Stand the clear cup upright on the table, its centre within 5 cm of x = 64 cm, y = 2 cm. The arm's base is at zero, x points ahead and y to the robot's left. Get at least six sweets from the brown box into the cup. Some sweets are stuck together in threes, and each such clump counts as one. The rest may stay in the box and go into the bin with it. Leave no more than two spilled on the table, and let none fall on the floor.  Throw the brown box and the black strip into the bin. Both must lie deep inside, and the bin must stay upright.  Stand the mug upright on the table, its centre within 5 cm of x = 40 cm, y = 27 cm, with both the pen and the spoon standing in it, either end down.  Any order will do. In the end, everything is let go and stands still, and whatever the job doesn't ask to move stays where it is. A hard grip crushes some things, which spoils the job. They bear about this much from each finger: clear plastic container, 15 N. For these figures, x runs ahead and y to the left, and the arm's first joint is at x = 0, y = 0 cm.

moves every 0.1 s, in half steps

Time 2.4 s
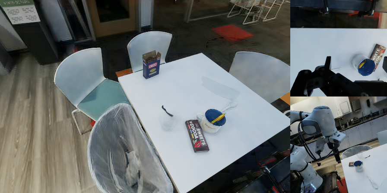C550 R644582323484597482413477457088e675479222

R488508504500500500460
R477514509502500500460
R452528517502498498460
R431540526504498497460
R423546529504500497470
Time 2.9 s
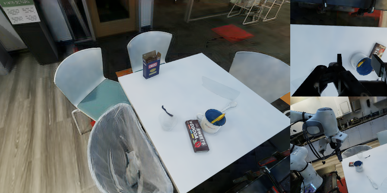C550 R640584324484597483413478455055e674479225

R418552532503500495481
R418554534503502495491
R414554536504502497500
R435538529
R436536531502502498500
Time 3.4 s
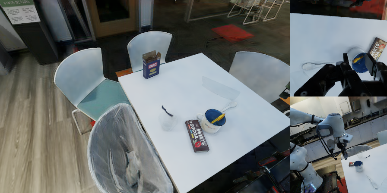C550 R626594328487598484414481453035e668476236

R432536536504502497500
R421540541
R434532533
R432536534502502498500
R429540538503502495500
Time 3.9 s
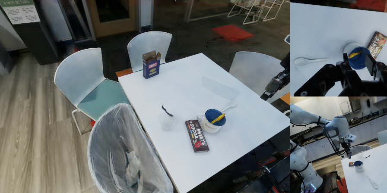C550 R614601333489598486414483451035e661475246

R419544542
R432536534
R430538534502500498500
R427542539
R417546542504500497500
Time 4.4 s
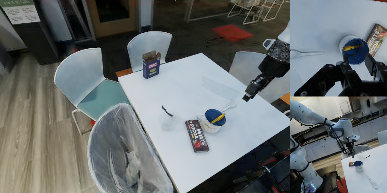C550 R604607336491599488415486450035e654476255

R432536536
R428540534
R424542537504502497500
R415546540
R432538534
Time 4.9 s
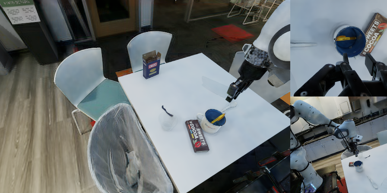C550 R591614341493599490415488448035e644480264

R428542534504502499500
R424544537
R415548540504502499500
R430538532
R426542535504502497500
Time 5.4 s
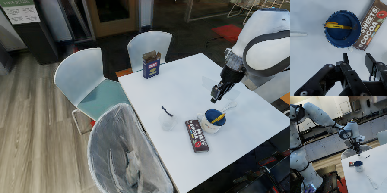C550 R579621346494599491416490447035e635485272

R424546537
R415550540506502497500
R432542534
R430544536
R429546538506500497500
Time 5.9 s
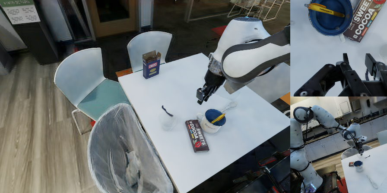C550 R567628349495600493416492446035e626491278

R419550544505500495500
R434542535505500495500
R430546536505500495500
R428550536505500495500
R421554541506500497500
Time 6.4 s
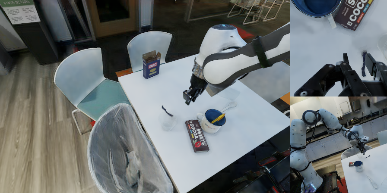C550 R556636354497600495417495445035e618499283

R436544535
R434550535504500497500
R432552536505500495500
R428554536505500495500
R438548531503500495500
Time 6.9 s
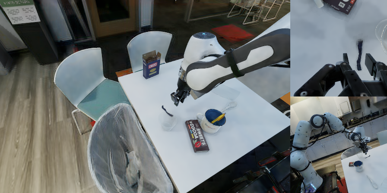C550 R544644358497600498417496444035e610509287

R449550525
R461546524501500494500
R471542520501500494500
R474538518501502494500
R480532515
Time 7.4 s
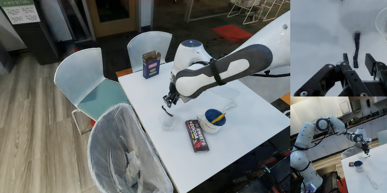C550 R538651361498600499418498443035e605518290

R484526512
R486522512
R487520510
R489520510501500494500
R489520508
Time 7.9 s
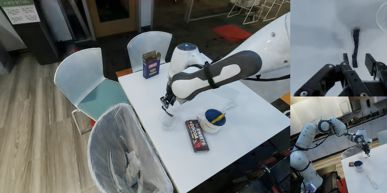C550 R535654362498600500418498443035e603522291

R493516507
R497510506
R501506506
R503504506
R503502504
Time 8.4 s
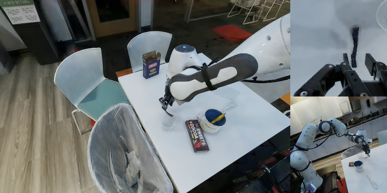C550 R534656363498600500418499443035e602523291

R505502503
R503502504
R500502502
hold
hold
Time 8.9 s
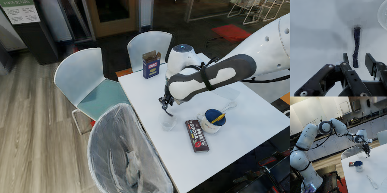C550 R534656363500600500418500443035e602524291

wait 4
R498504498
R496510499
R496510499
R494514499
R494518499500498502500
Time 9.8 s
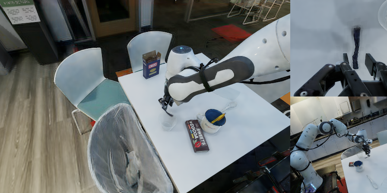C550 R534657363501600500418501443035e602525292

R492516499
R492518499
R490520499
R490518501500496502500
R490518501
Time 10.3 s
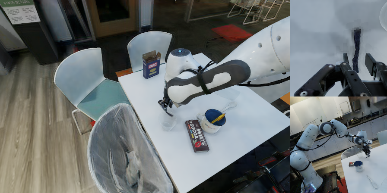C550 R534660362502600500418501443035e601527292

R490520503
R492518501
R492516501
R492514501
R492512503
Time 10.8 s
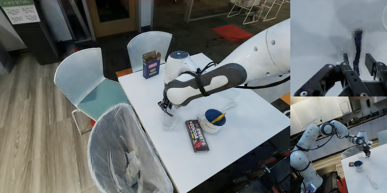C550 R534663362502600499418501443035e600529292

R490512503
R490512503
R490514503
R492514503
R492514503
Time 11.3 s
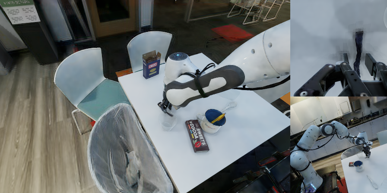C550 R534665362503600499418502443035e600531293

R490514503
R490514503503498506500
R490514503503498506500
R490514503503498506500
R488514504503498506500
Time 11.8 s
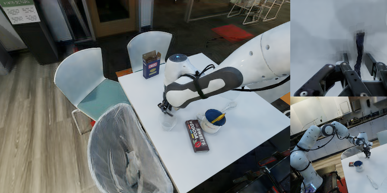C550 R534666362503600499418502442035e600532293

R488516504503498506500
R488518504503498506500
R500500500500500500500
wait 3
R500500500500500500465
R500498500500500500465
R500498500500500500468
R502498498500500500478
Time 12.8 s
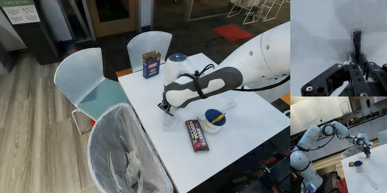C550 R534666362503600499418502442009e599532293

R502500498500500500488
R502500500500500500495
R502498500500500500495
R502498498500500500495
R502482500
R502466500
R502422498
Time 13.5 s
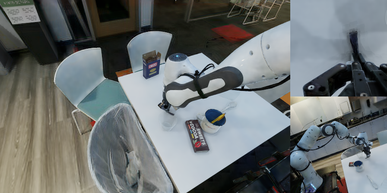C550 R534665363503600499418502442005e600530292

R499380494500504500495
R498344488
R501324478498504500495
R503320465498504500495
R502324457498506500495
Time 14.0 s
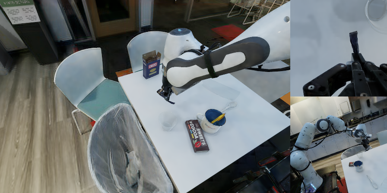C550 R530638363502600500417502444005e604518288

R496334446
R491340439500504500495
R479352424500504500495
R470362413
R465394408500504500495
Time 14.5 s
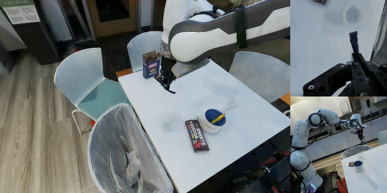C550 R525612355502600500415501447005e608505280

R463422410
R464444414498504500495
R477466435
R473480435
R466486432500502502495
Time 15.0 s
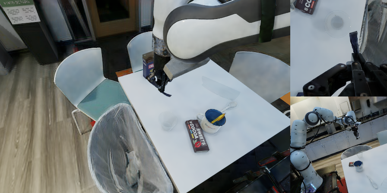C550 R516601340502600499414502449005e608500273

R457488421
R464488430
R461494427500502502495
R459498427
R455504422
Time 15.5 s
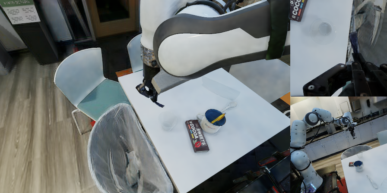C550 R508601328502600500413502450005e606500268

R461504435
R459520437498502502495
R457536439
R451550438
R455544452
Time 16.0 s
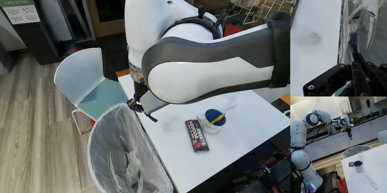C550 R502605315504600499413503452005e603501265

R452556458501502506495
R450564463503502508495
R450574463501502508495
R457564470501502506495
R460570473501502506495
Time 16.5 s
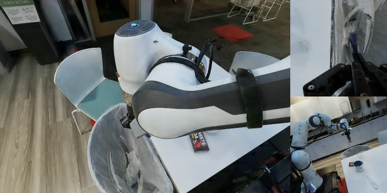C550 R498617307504600499412503453005e598506264

R462576477501502506495
R461584479501502508495
R465572483501502508495
R466576487501502508495
R468580488501502506495
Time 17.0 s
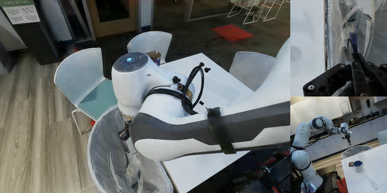C550 R495629304503600500411503454005e594512264

R468586488501502506495
R470574490499502506495
R471570492499502508495
R473560496499502508495
R473552498499502508495
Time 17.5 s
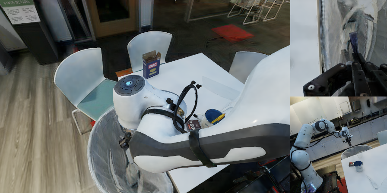C550 R494643303504600500411503455005e589519264

R475544495499502508495
R475536495499500508495
R475530495499500508495
R477526495499500508495
R477522495499502508495
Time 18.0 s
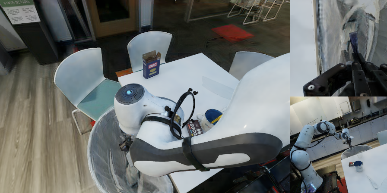C550 R494650303503600501410503456005e588523265

R477522495499502506495
R479522495499502506495
R479518495499500506495
R479514495499500508495
R479508495499500508495
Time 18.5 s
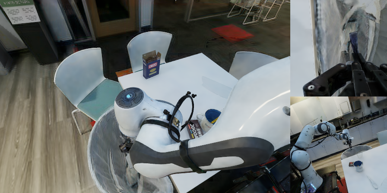C550 R493653302504600501410503456005e587525265

R479506497499500508495
R481504497497500506495
R481502497497500506495
R483504494497500506495
R489504495
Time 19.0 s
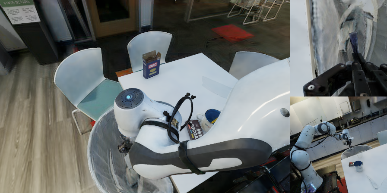C550 R491653302501600501410501456005e586526265

R494502497
hold
hold
hold
hold
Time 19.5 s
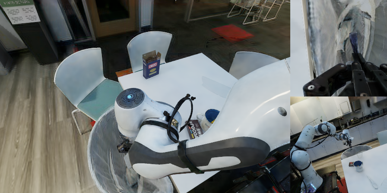C550 R491654302500600500410500457005e586526266

hold
hold
hold
hold
hold
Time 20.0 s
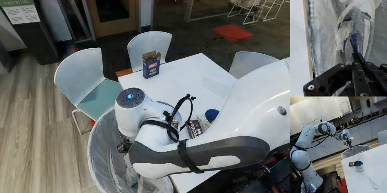C550 R491654302500600500410500456005e586526266

hold
R504500499500500498540
R504500501500500498540
R517498504500502498540
R529496506500504498540
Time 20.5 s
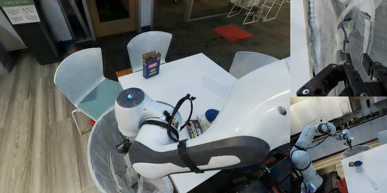C550 R491654302500600499410500456031e587526266

R558492510500508498540
R585488514502512500540
R597482515502512500540
R609474513502514500534
R615470510502514500524
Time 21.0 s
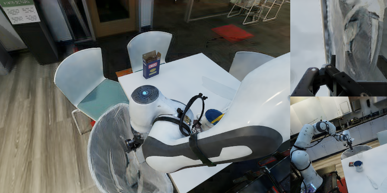C550 R500654305500600499408500461074e589521267

R620468509502516500515
R596472505502512500505
R598472505500512500500
R600472504500514500500
R608472509502514502500
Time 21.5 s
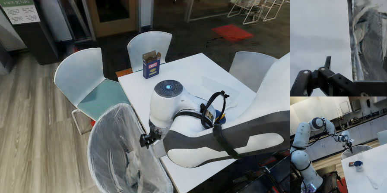C550 R517652308501600499405500468089e596511267

R588476506502512502500
R592474505502512502500
R596474505502512502500
R606472509502514500500
R586474506500510500500
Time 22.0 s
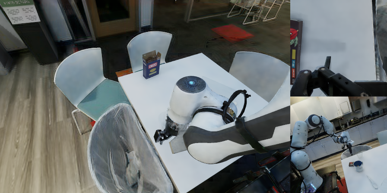C550 R531650311501600499403501475089e602504267

R590474506500510502500
R592474507500512502500
R604476510502512502500
R584478506502510502500
R588478506502510502500
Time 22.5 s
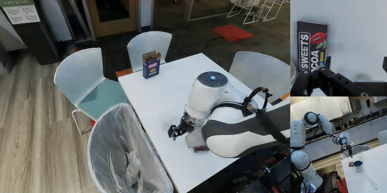C550 R545649314502600499402501481089e608498268

R588478506502510502500
R592480507500510502500
R581482505501510504500
R571488504501508504500
R561496502503508504500
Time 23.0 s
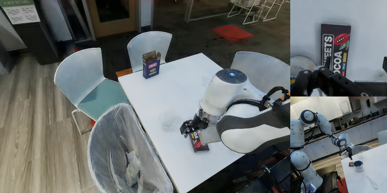C550 R557648316501600499401501487089e613495269

R550500499502506502500
R544502498502506502500
R536500499
R533498502
R531498502502504502500
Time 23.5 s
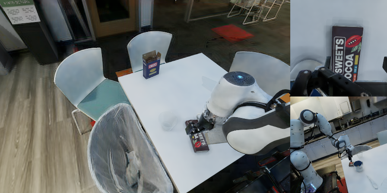C550 R564651316501600499401501490089e614494270

R529498502
R527498502
R525498503
R518496501
R514494500
